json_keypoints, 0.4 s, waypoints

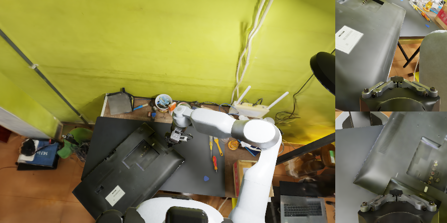R 389 57 95, -24 20 -95, 20 97 15, 0. L -38 237 73, 54 -53 -65, -38 -85 38, 0. Camera 75 47 1252, 42 3 -91, 9 -100 1
{"right": {"points": [418.0, 33.2, 209.3, 386.7, 47.2, 93.9, 390.7, 66.6, 96.9]}, "left": {"points": [-103.1, 300.9, 150.8, -41.7, 228.6, 76.6, -34.2, 245.5, 69.1]}}

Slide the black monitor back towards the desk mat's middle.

{"right": {"points": [423.1, 46.1, 191.3, 391.5, 60.5, 76.0, 395.6, 79.9, 79.0]}, "left": {"points": [-135.3, 291.5, 106.3, -66.4, 223.5, 34.7, -61.6, 240.7, 25.8]}}
